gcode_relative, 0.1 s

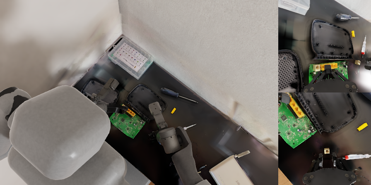R 273 -105 50, 14 24 -96, 86 -51 0, 26. L 271 75 33, 57 -42 -71, 5 -84 54, 0. Camera 76 -156 1224, 23 19 -95, 64 -77 0

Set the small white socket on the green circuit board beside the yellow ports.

T1 G91 G1 X0.3 Y0.2 Z-4.3 A0.0 B0.0 C0.0 S26.7
